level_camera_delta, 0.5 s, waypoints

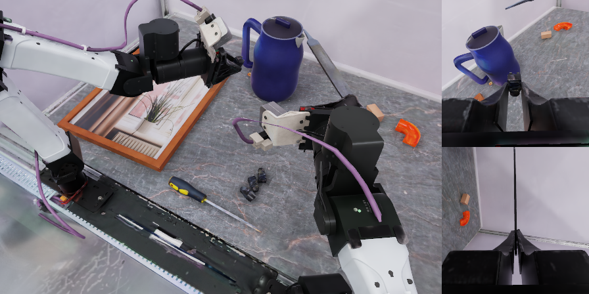R 216 407 422, 13 14 98, -2 -99 15, 4. L 33 488 630, 90 10 43, 39 27 -88, 19. Camera 716, 0 78 62, 100 0 0

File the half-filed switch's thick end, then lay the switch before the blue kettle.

R534460488517493503496 L507563509505510542481
